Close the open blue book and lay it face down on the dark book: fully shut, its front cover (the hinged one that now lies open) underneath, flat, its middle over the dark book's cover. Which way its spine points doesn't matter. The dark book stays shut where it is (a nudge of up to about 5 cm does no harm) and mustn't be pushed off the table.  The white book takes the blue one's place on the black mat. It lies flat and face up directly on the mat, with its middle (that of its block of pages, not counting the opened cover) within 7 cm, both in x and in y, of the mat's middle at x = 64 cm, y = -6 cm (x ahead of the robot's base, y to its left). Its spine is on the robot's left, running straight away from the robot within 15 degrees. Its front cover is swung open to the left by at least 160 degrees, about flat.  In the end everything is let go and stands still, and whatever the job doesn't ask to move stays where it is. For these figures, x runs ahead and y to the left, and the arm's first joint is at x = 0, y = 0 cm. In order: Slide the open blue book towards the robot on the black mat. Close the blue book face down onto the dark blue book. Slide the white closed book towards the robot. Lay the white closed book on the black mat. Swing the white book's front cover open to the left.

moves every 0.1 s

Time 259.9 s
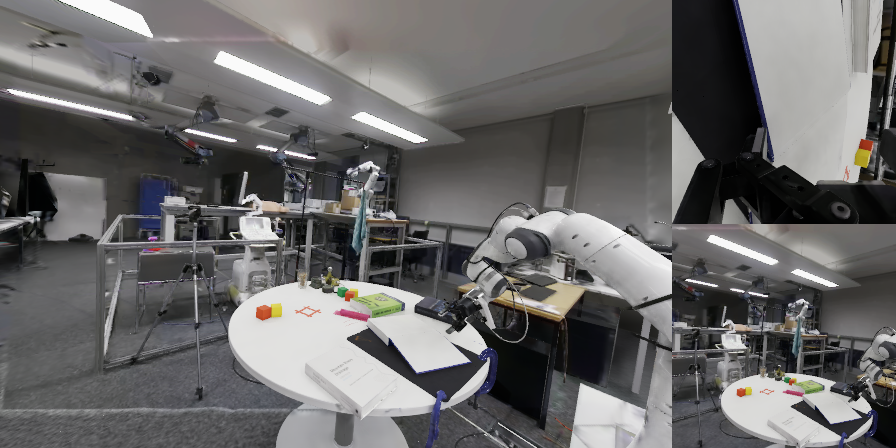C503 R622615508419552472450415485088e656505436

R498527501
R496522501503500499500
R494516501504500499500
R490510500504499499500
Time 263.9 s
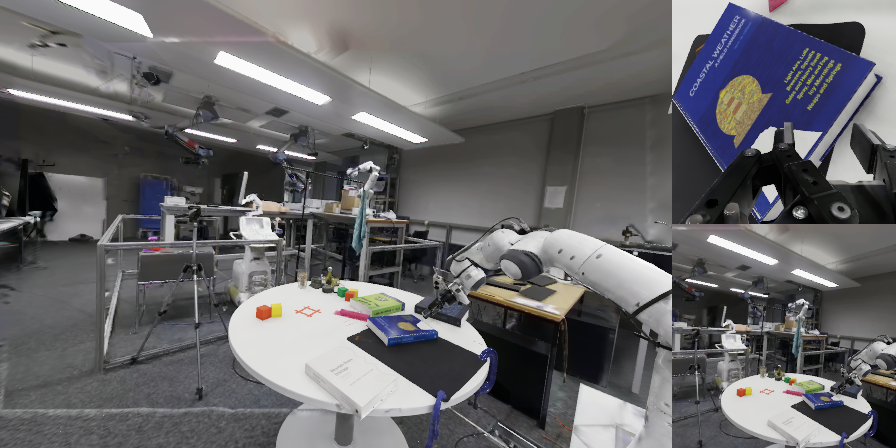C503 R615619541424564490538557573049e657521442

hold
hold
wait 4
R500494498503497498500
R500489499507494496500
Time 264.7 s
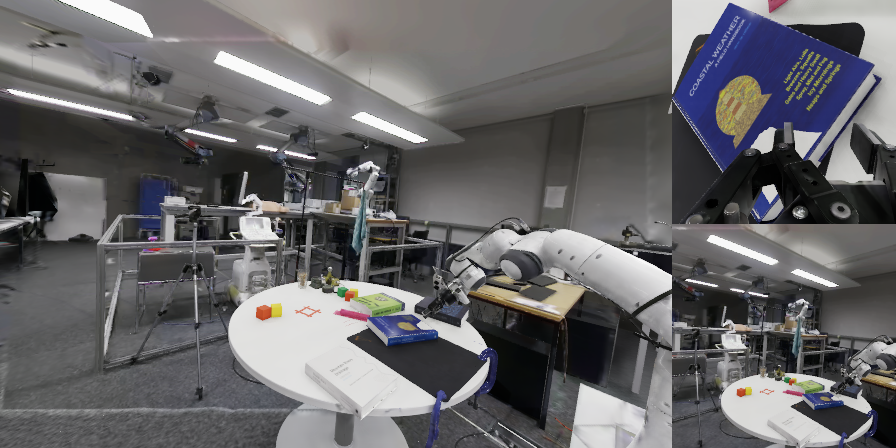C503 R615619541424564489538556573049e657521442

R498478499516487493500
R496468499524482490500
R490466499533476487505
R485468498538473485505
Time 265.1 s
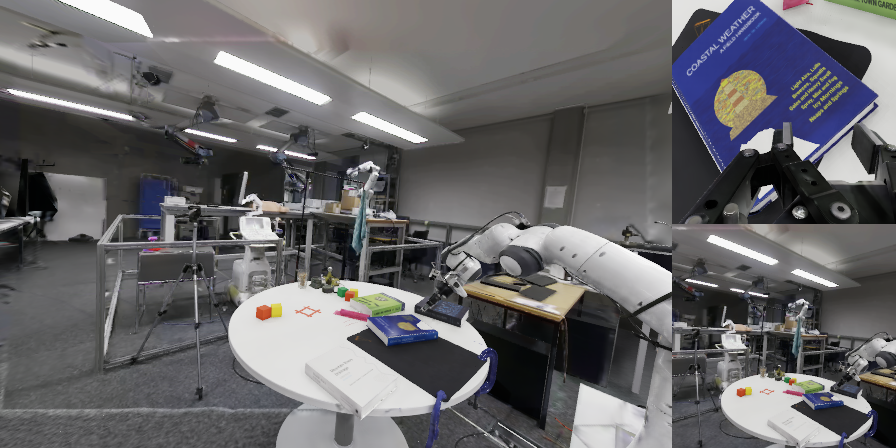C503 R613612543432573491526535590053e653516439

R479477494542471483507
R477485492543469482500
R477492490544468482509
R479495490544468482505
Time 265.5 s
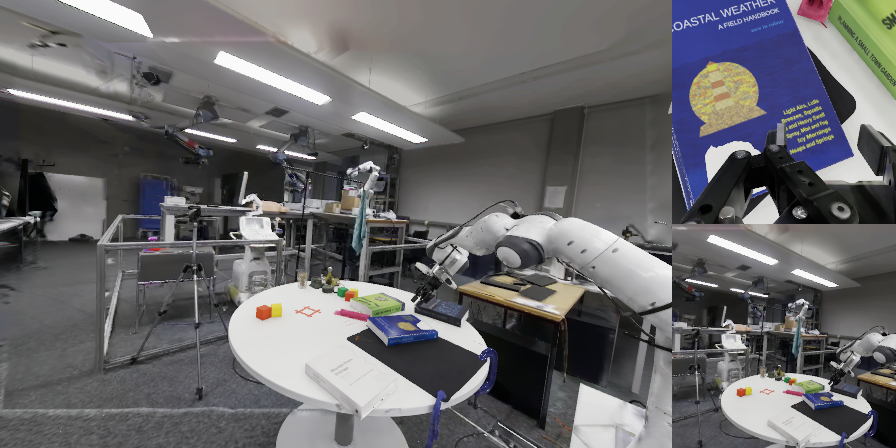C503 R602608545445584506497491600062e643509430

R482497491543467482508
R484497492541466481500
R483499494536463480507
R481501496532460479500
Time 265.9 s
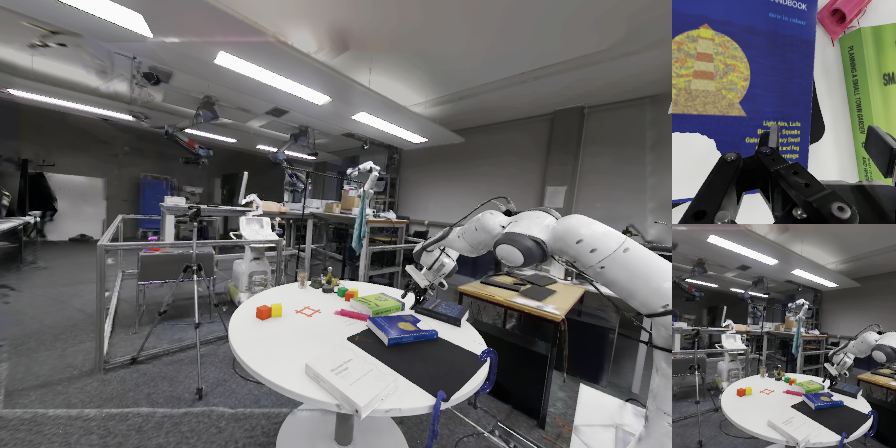C503 R593608545456587522459458581071e634507422

R479506500526457477506
R478511505523455474500
R475516511521454473506
R472520516521453472500
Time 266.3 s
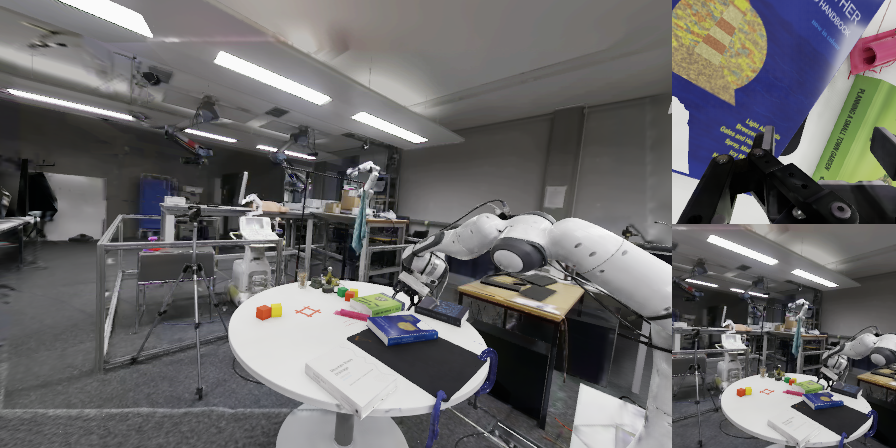C503 R585611544467591523420460544078e631512421

R468523517521452472506
R466524518520452471500
R466522518519454473506
R468520518518455474500
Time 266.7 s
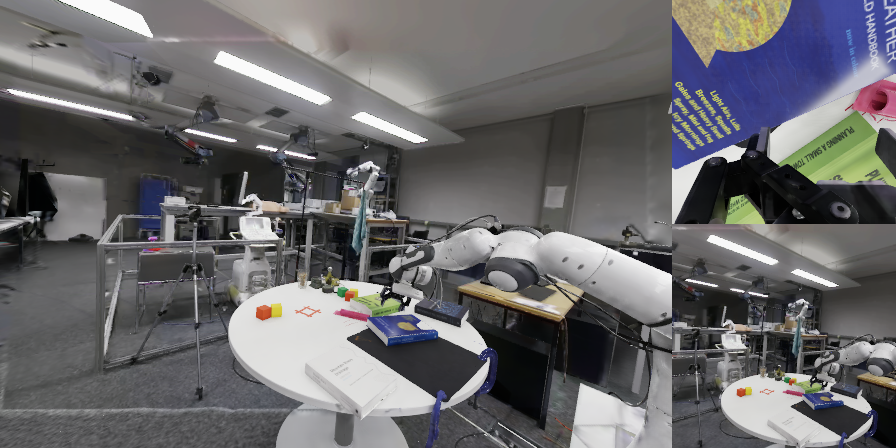C503 R575618547480594527402480497085e628524423

R475515517515463479505
R482510516512471483500
R490504513508481489500
R496499510505488493500
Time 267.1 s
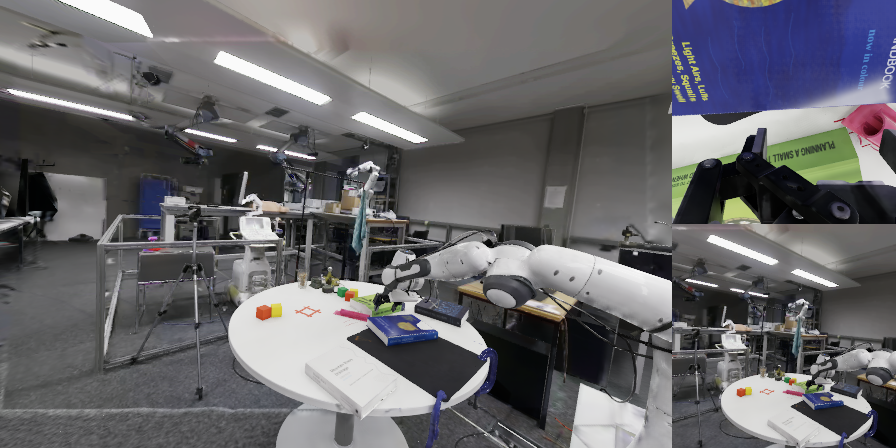C503 R569622550487594532404496471087e628534425

R499496507503492495500
R500494505503494496500
R500494504502495497500
R499495503502496497500
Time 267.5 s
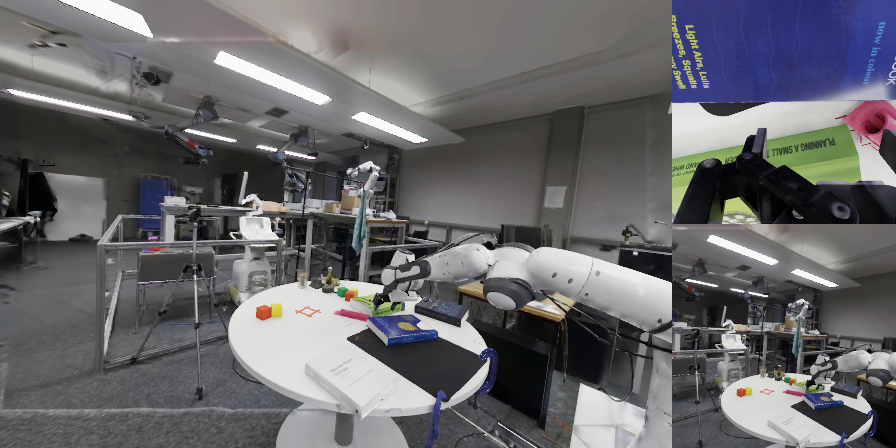C503 R569622551487594533405498467087e629535426

R500496502502497498500
R500498501
hold
hold
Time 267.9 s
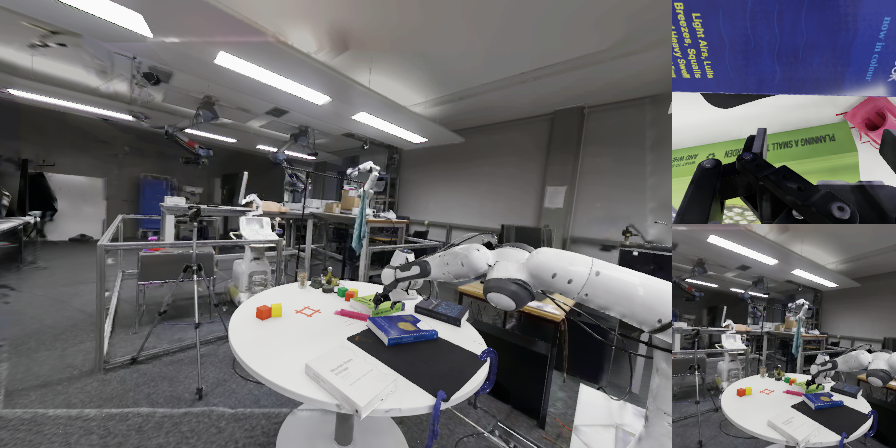C503 R569621551488594533406500465087e629535426

hold
hold
hold
hold
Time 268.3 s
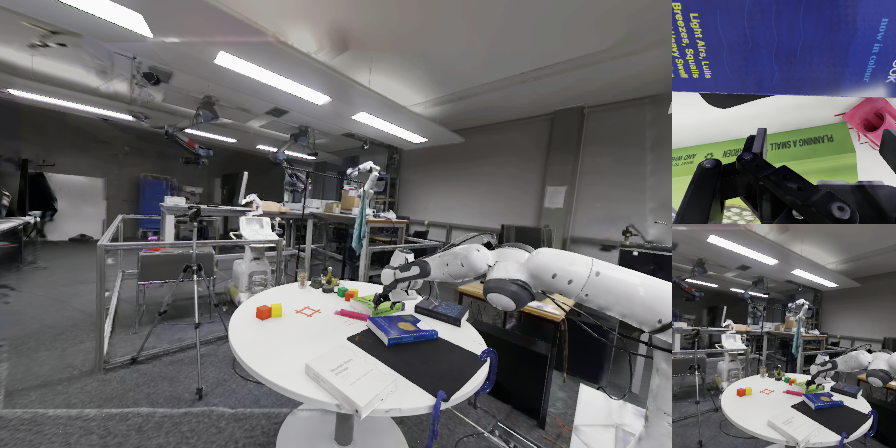C503 R569621551488594533406501465087e629536426

hold
hold
hold
hold
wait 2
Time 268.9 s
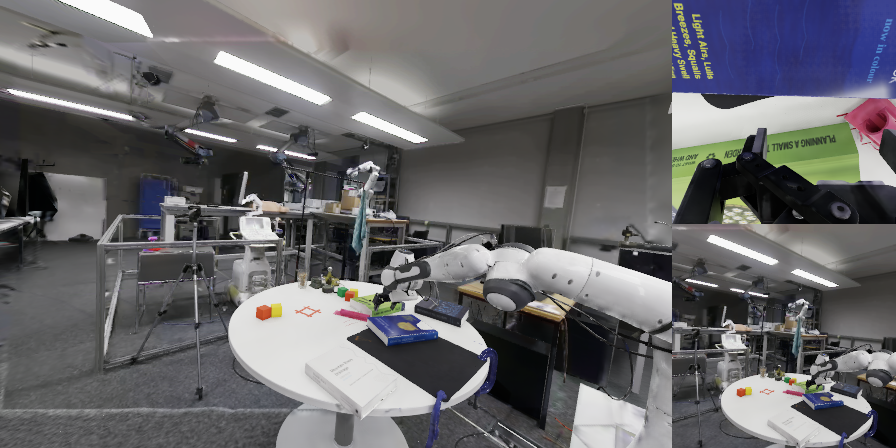C503 R569621551488593534406501465087e629536426

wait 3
R499503500
R499507500
R498515499500502501500
R498524499
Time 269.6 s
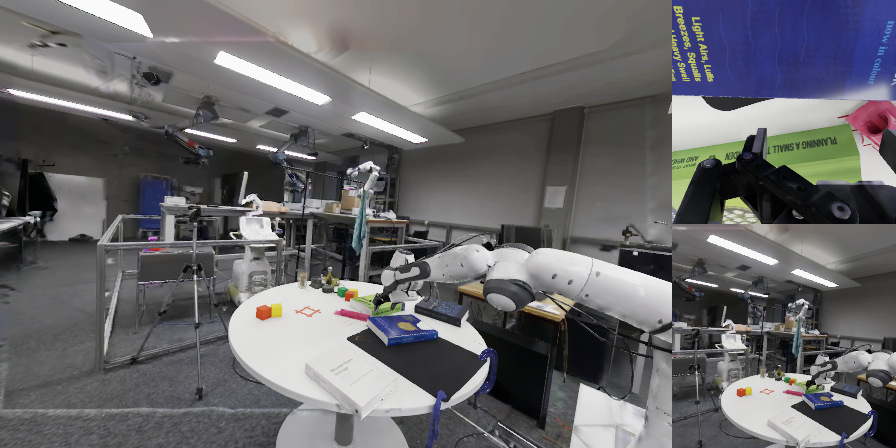C503 R569622551489593534406501466087e628536425

R497528499499502500500
R497530499
R497523498499500500500
R497517498498500500500
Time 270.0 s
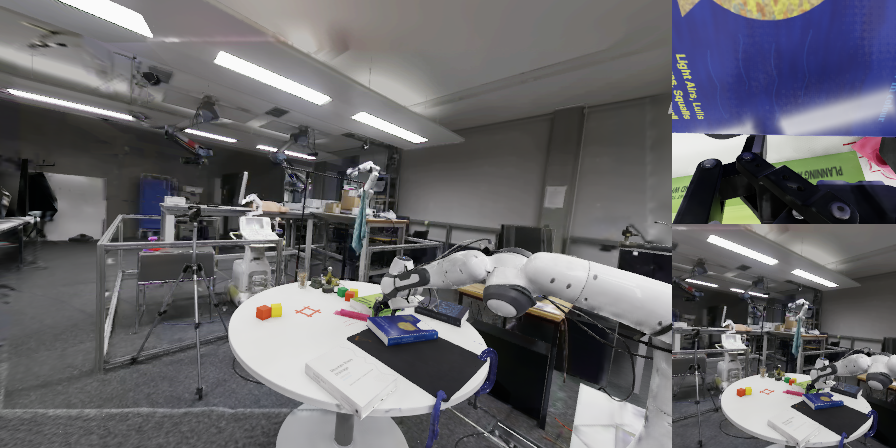C503 R570630549490594533406502467087e628539425

R499510492496499500500
R502508485493499499500
R505508476489499498500
R508509467486499497500
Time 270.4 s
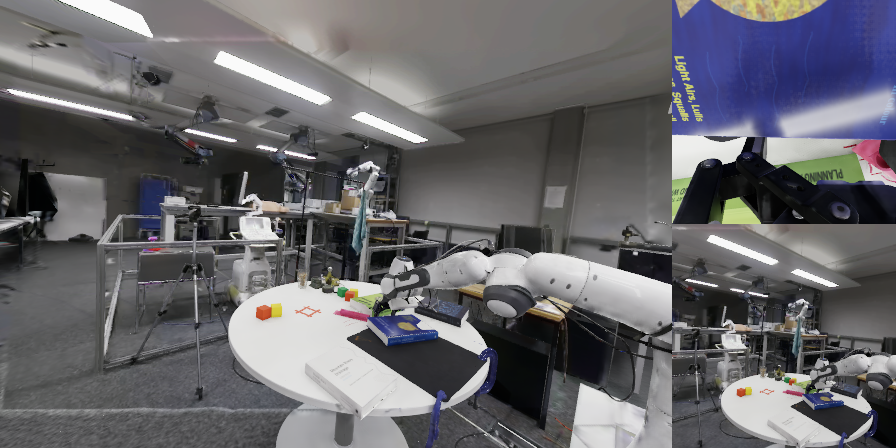C503 R570630549491594532406502467087e628539425

R510509461484498496500
R510509457484498496500
R510509456485498495500
R510508457486497495500
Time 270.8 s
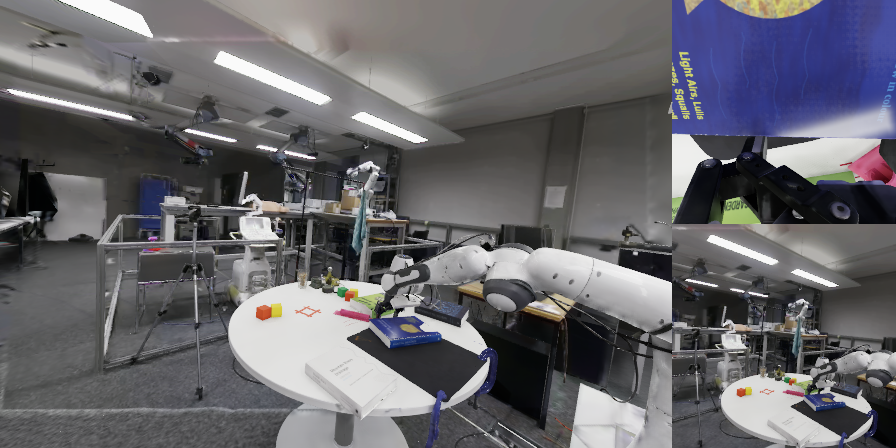C503 R572630543493597525406501466087e627535424

R510507457486497496500
R510506457487497496500
R510505457487497496500
R511504457487497496500
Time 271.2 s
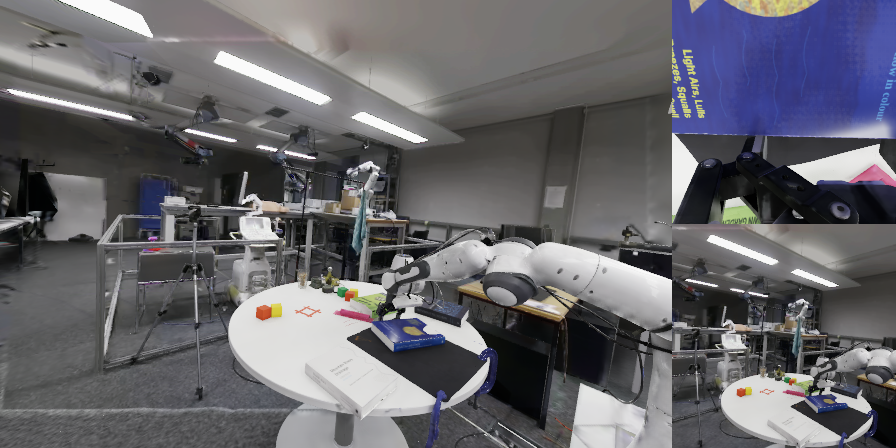C503 R574630537495598519406502465087e625530422

R511503457488496497500
R511502458488496497500
R512502455489496497500
R513502452489495497500
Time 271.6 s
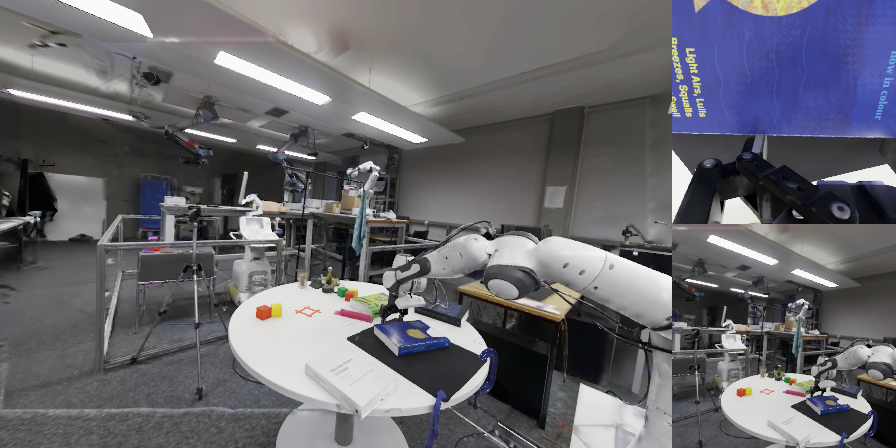C503 R576630531496599514407502463087e624525419

R515502447491494497500
R516502443492493498500
R514503442493493499500
R512503442493493500500
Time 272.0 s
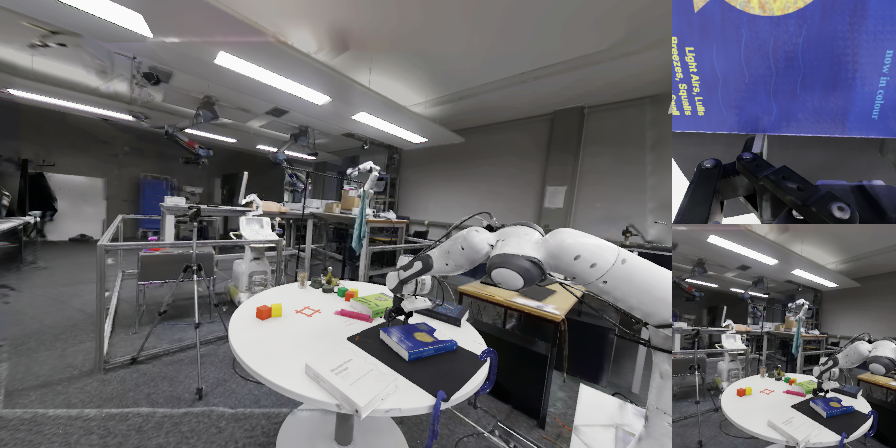C503 R580630523498599513409503458087e622518414

R508503448492495500500
R507503456493496500500
R505503468494497500500
R504502477495498500500
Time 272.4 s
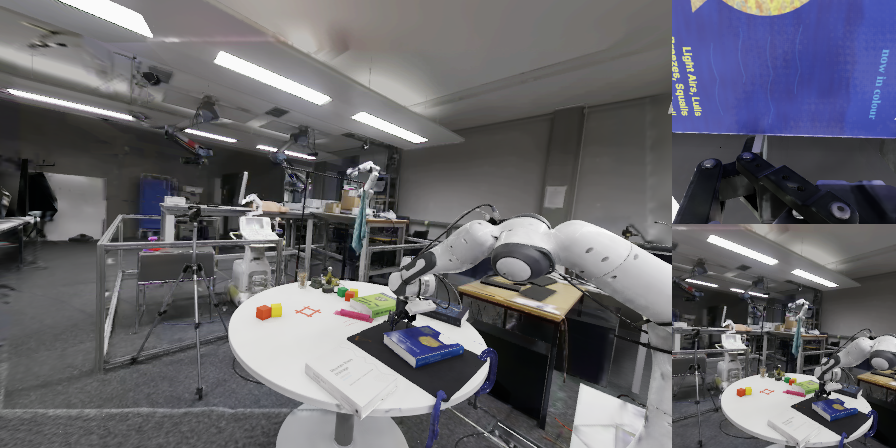C503 R581630515498599510411503455087e621512409

R503502482495499501500
R502502484496499500500
R502502486496499500500
R502502486496499500500
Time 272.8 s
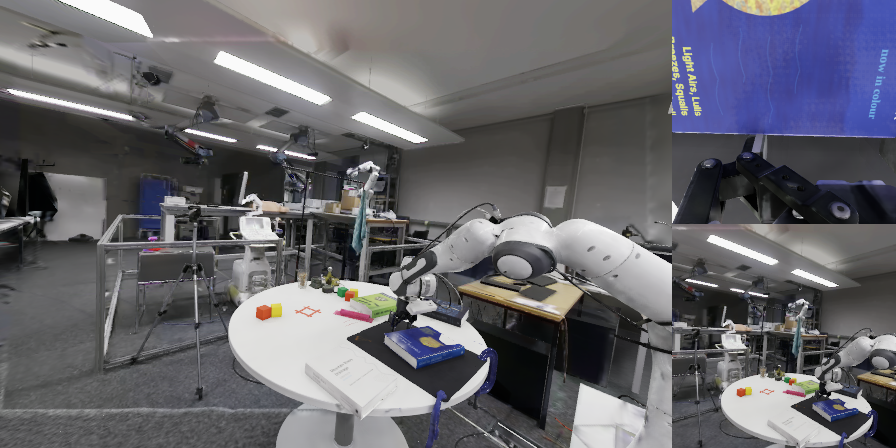C503 R581630513498600510411502455087e621511409

R501502487496499500500
R501502489496499500500
R501502490497499500500
R501502491497499500500
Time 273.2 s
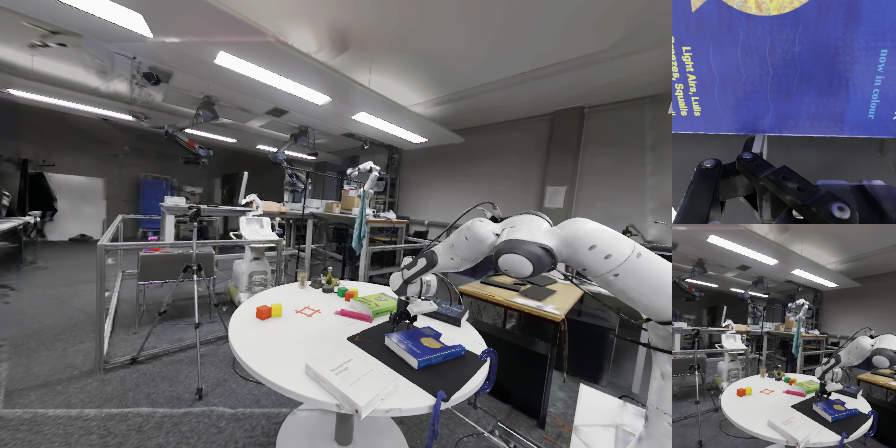C503 R582630512498600509411502454087e622510409

R501502492497500500500
R501502494
R501502495
R501502496
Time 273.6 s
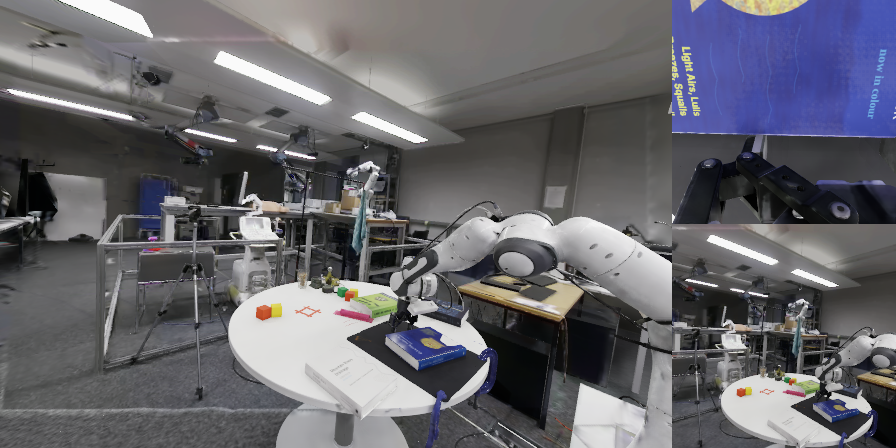C503 R582630511498600508411502454087e622509409

R500502497
R500502497
R500502497
R500502497
R500502497
R500502497
R500502497
R500502497
R500502497
R502502494
R503502490498500500500
R507502480498498500500
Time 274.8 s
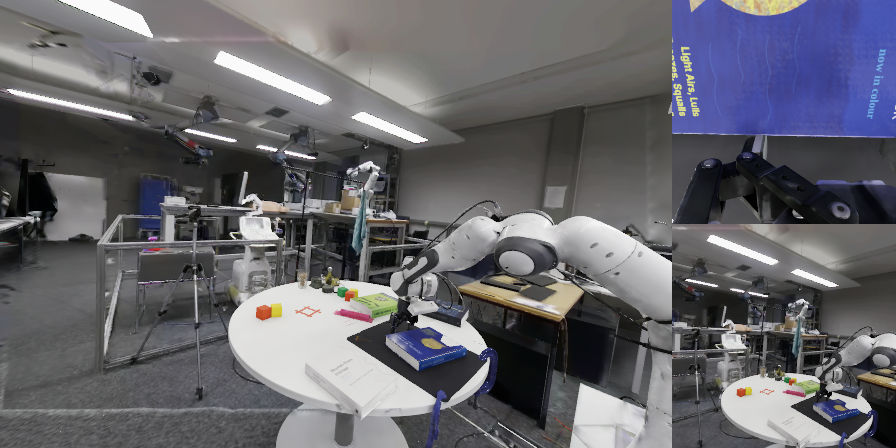C503 R582630510497600507411501454087e622508408

R511502472499497500500
R516501462499494500500
R520500455500492500500
R524499451501491500500
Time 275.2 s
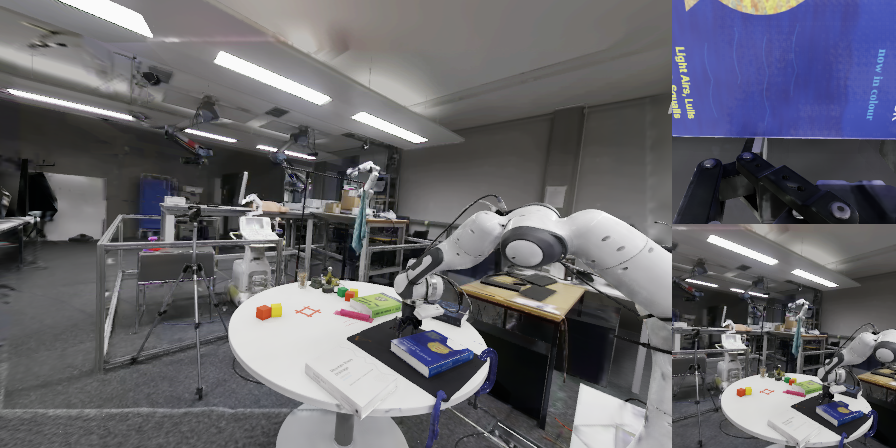C503 R584631500497600505415500448087e623502404

R527498450501491500500
R529497451501491500500
R531496453501491500500
R531495458501491501500
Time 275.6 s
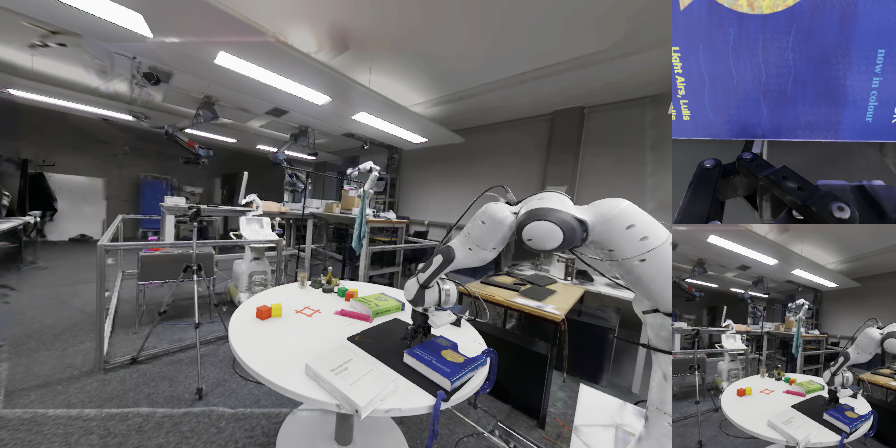C503 R590632485497600504421500439087e626493398

R531494462501491501500
R528493470502492501500
R525493477502493501500
R520493487503495501500
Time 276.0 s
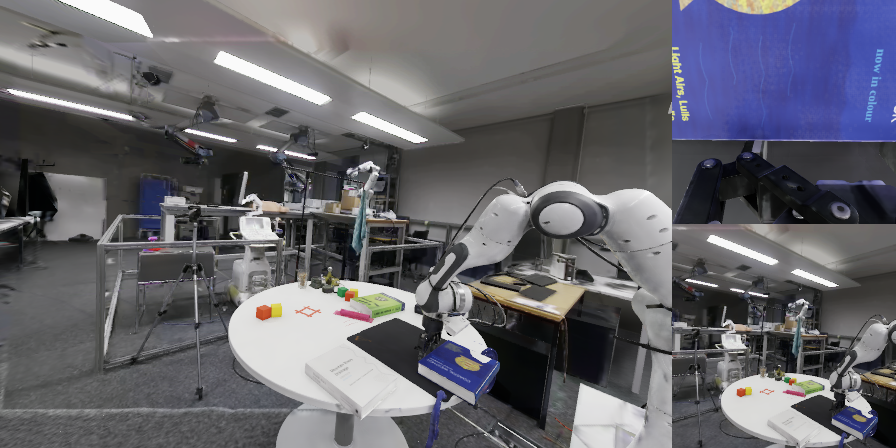C503 R596632472497600502428499431087e630486395

R515494496503497501500
R511494505503500501500
R508495511504501501500
R507496514504502501500
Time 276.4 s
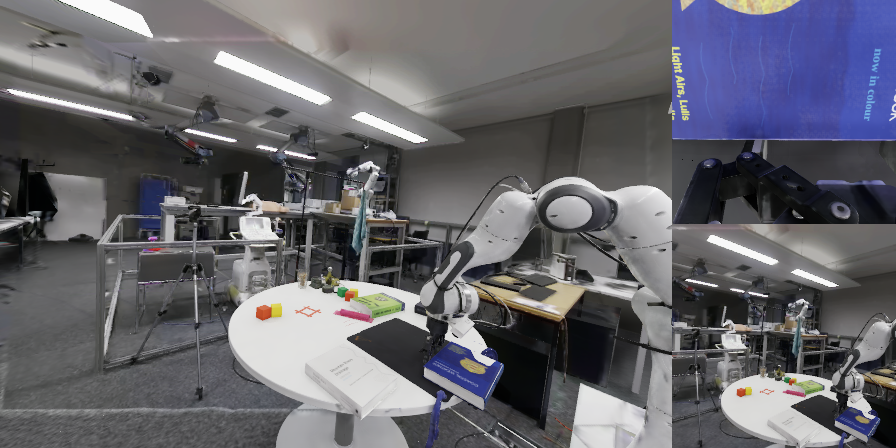C503 R598631469496600502430499428087e632484394

R506496515504503501500
R506497515504503501500
R506497516504503501500
R506497515504503501500
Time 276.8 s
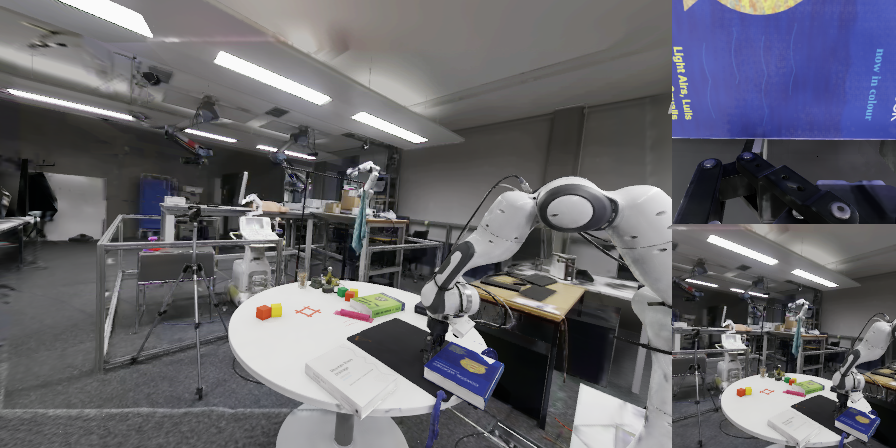C503 R599631469496600503430499429087e632483394

R505497513503502501500
R503498511
R499498507
R497499505
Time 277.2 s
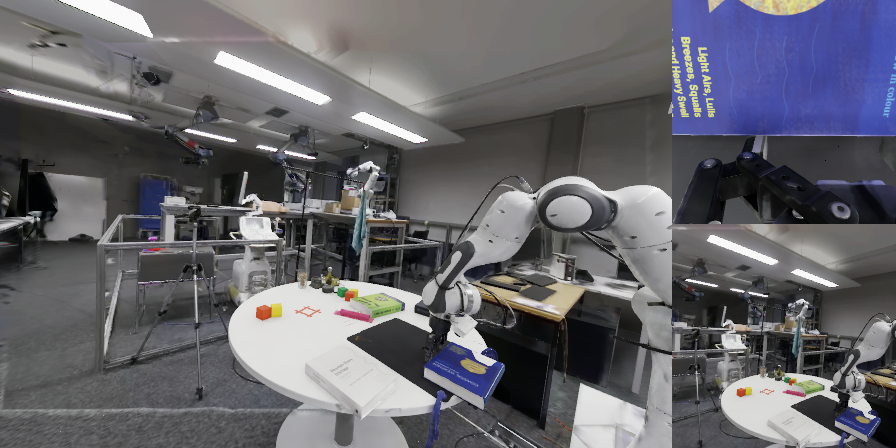C503 R601630472496600505428500430087e632483394

R495500503
R494500502
R494500502
R494500501
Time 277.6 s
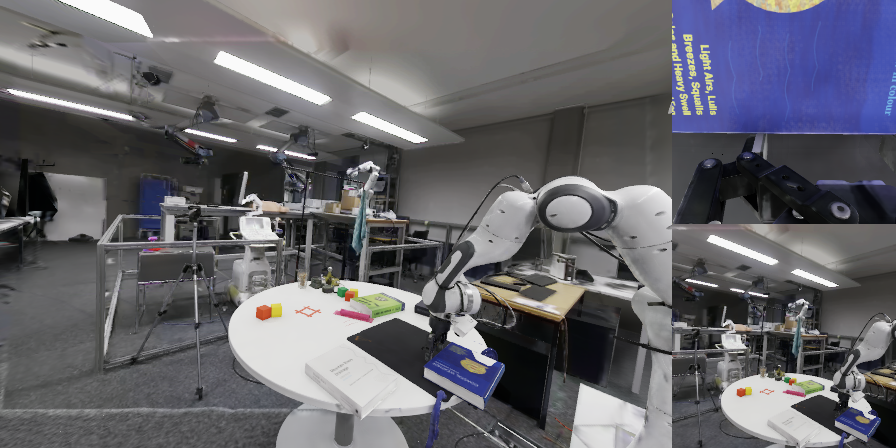C503 R601630472496600505429500430087e632483394

R495500501
R496501500
R498502500
R499502500
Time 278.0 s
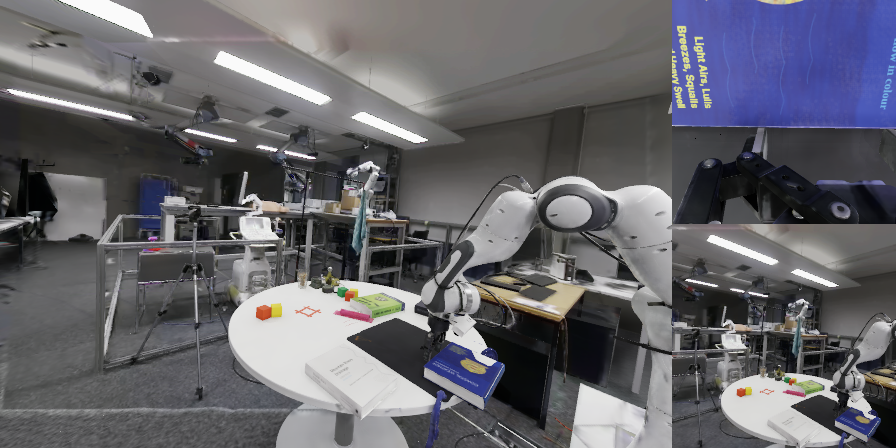C503 R599630472495600505429500430087e632483394

hold
R501502501
R501502501
R501502501
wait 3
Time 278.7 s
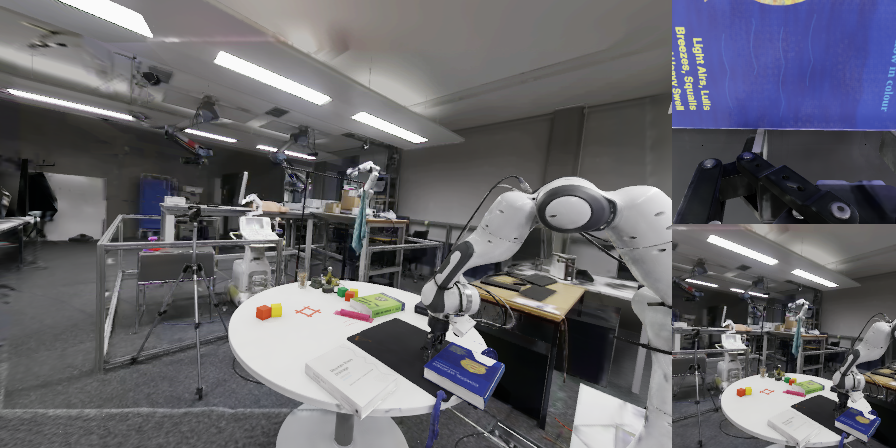C503 R600630472495600505429500430087e632484394

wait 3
R498499502
R497499503
R494497505
R492494507
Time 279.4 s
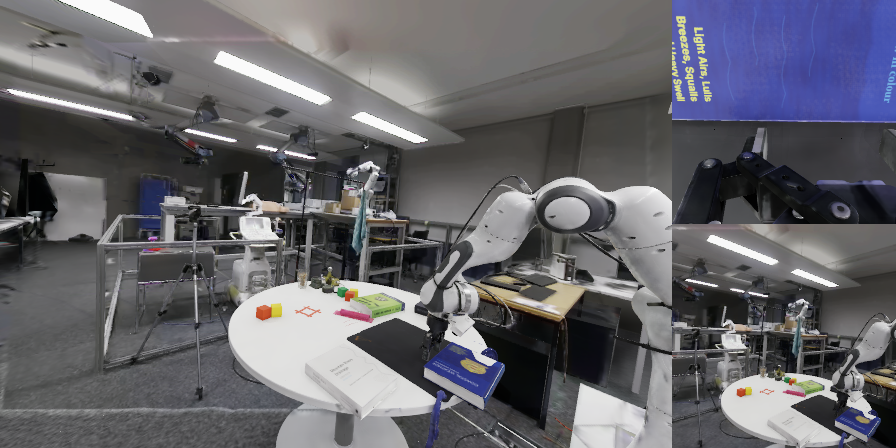C503 R598630474495600506429501430087e632484394

R492486508
R492478508
R500470502497503500500
R507462496496505502500
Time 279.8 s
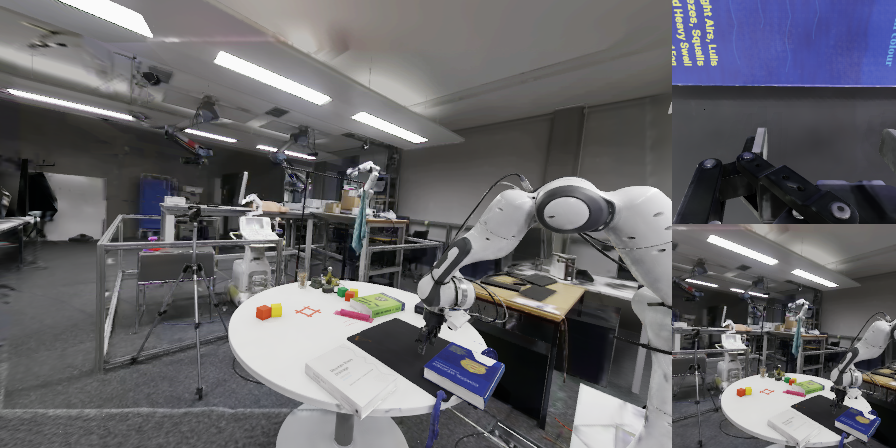C503 R596626478493599507428500430087e633483394

R523457483493510510500
R536455471490515517500
R551456458486520526500
R559457451485522532500
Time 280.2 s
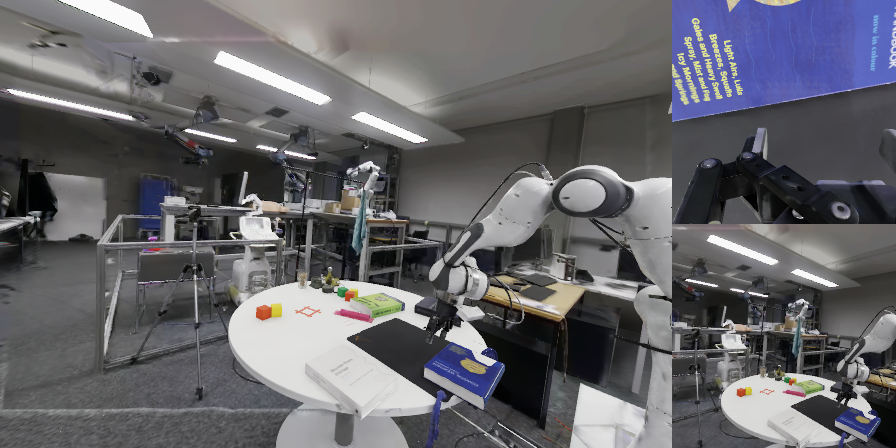C503 R605617476478598504419484444087e645474394

R560460448486524535500
R556463446486525536500
R545470447487527534500
R536477450488528533500
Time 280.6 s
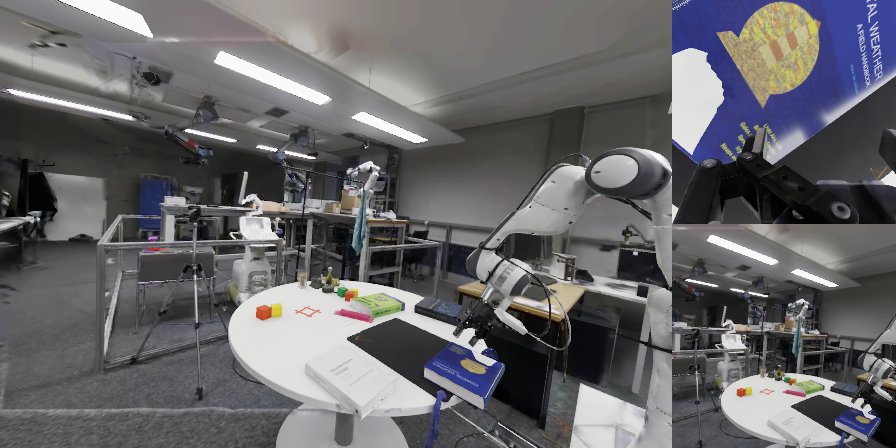C503 R623610465448585504417451474087e665464393

R529485454489530530500
R525491459489532529500
R522496462489534528500
R522500465489534528500
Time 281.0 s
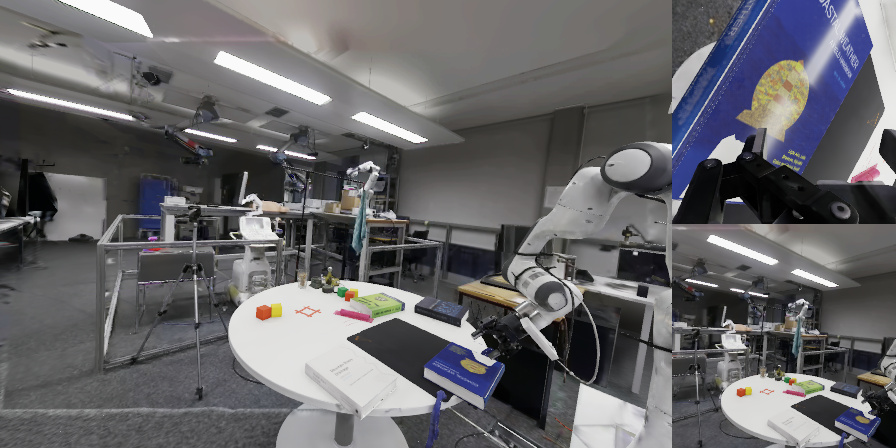C503 R632610456431570518430429508087e675462391

R521501467490533526500
R520502470491532525500
R516502476492525520500
R512503480494519516500
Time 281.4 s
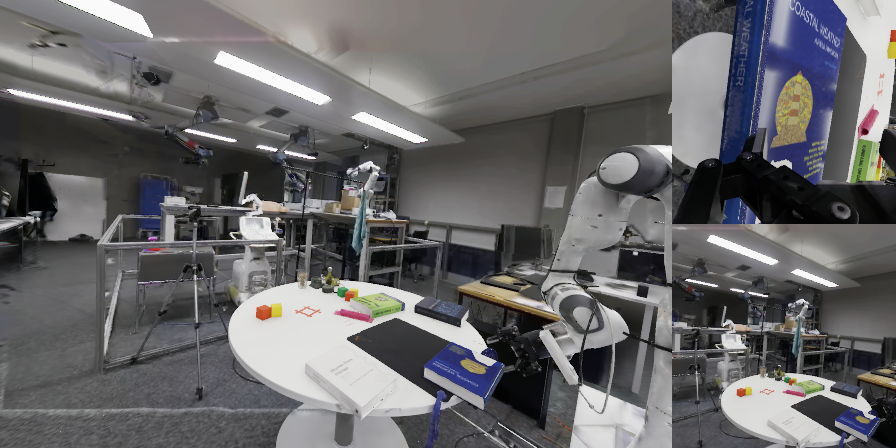C503 R639611449425556536454417533087e677462393

R506501487496511510500
R501500491498505506500
R498498493499502504500
R497497493499501504500
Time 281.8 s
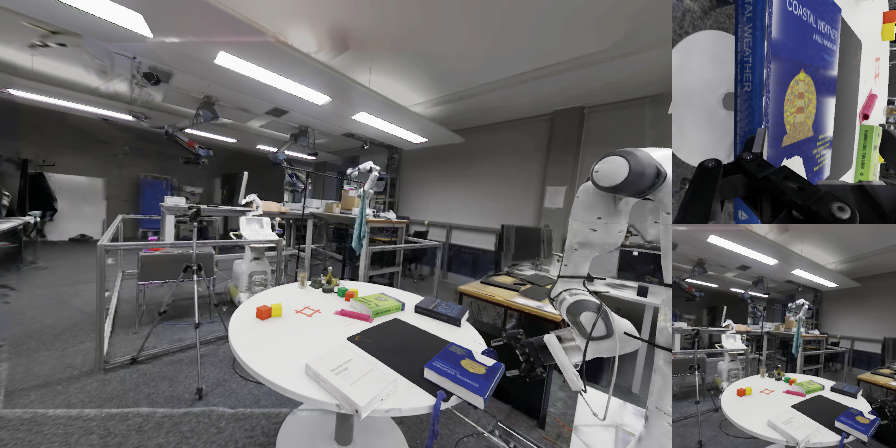C503 R641612448426554540460416537087e677463395

R497497493499501504500
R497497493499501504500
R498498493
R498499495
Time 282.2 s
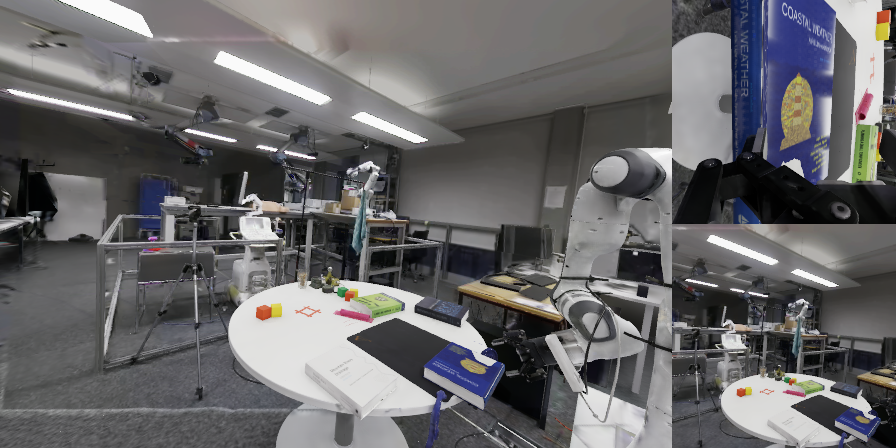C503 R640612447424552541462415538087e677463395

R498500496
R498500498
hold
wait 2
R499507501499499499500
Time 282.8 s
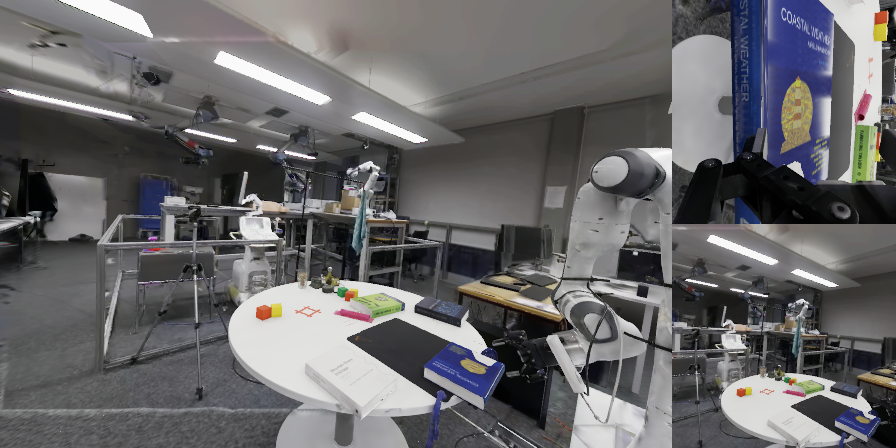C503 R640611446424551540463415538087e676463395

R500513502498499498500
R501527504497499497500
R502539507496499495500
R501544507496499495500
